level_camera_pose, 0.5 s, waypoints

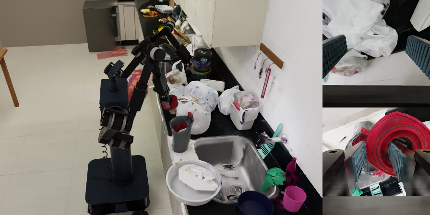R 38 891 1347, 28 95 13, 16 -18 97, 32. L 249 960 1879, 62 77 -15, 31 -8 95, 78. Base. Head -24 33. Camera 1433, 0 56 83, 100 0 0
R509723587528595513516482597032 L562740720562577485531492595078 B500500500 E500500

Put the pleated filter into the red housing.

R519727574527595513530479593012 L584752747566575499504498600079 B500500499
